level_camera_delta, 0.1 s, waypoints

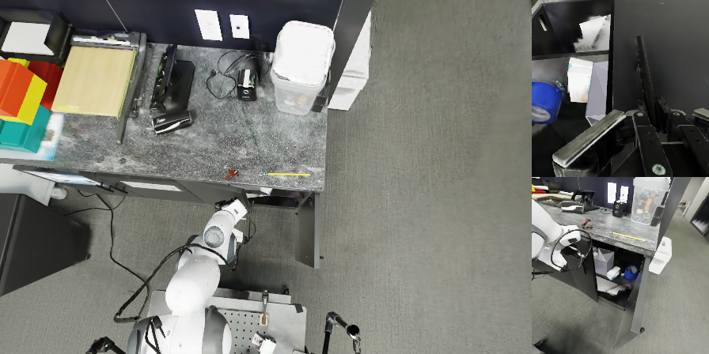R -147 1195 199, 7 87 48, -99 -1 15, 13. Camera 1039, 0 97 25, 100 0 0

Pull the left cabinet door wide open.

R485500464497503500487
